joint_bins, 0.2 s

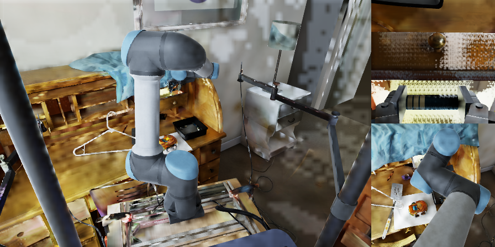R joints -211 -79 104 -134 -69 134, 635 -125 284, 45 15 -88, -31 95 0, 46. Camera -622 163 816, 83 -23 -51, -27 -96 0

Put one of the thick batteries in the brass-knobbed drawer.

129 129 126 128 128 129 17
